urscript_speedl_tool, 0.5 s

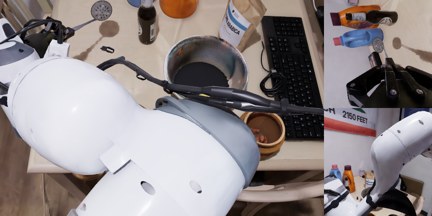R -209 660 521, 39 46 79, -26 88 -39, 3. Camera 853, 4 90 43, 100 -4 0

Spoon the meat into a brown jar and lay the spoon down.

speedl(in_tool([-0.042, 0.086, 0.115, 0.11, -0.17, -0.11]), a=5)
rq_move(255)
